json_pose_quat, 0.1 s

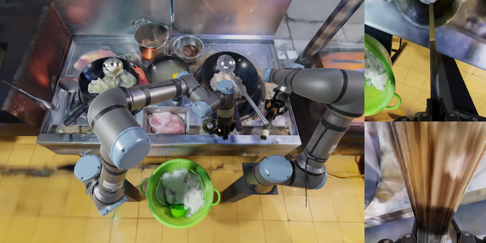R 368 -527 59, -59 27 -76, -42 -91 0, 42. L 185 -216 185, -35 -15 -93, 40 -92 0, 12. Camera -220 12 1202, 43 -1 -90, 0 -100 1
{"right": {"position": [0.368, -0.527, 0.059], "rotation": [0.073, -0.918, 0.201, 0.335], "gripper": 0.042}, "left": {"position": [0.185, -0.216, 0.185], "rotation": [0.037, 0.961, 0.199, -0.188], "gripper": 0.012}}

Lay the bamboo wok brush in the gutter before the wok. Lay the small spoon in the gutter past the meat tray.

{"right": {"position": [0.368, -0.528, 0.060], "rotation": [0.073, -0.918, 0.200, 0.335], "gripper": 0.001}, "left": {"position": [0.165, -0.224, 0.236], "rotation": [0.038, 0.961, 0.199, -0.188], "gripper": 0.001}}
